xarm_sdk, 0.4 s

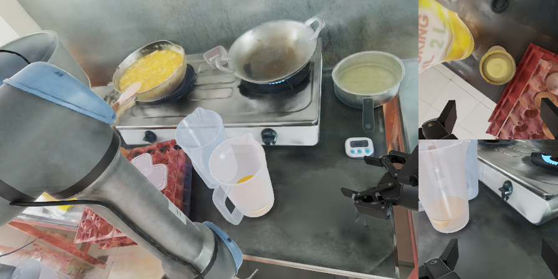R 363 -35 158, 46 79 -41, 87 -50 0, 88. L 342 777 282, -8 2 -100, 63 -77 -7, 88. Camera -2 0 778, 55 39 -74, 23 -92 -31
right.set_servo_cartesian([363.0, -35.0, 158.1, 179.9, -66.0, 60.2])
right.set_gripper_position(850)
left.set_servo_cartesian([342.1, 777.0, 281.5, -176.0, 2.8, 39.3])
left.set_gripper_position(850)

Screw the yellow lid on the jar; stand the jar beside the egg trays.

finish()
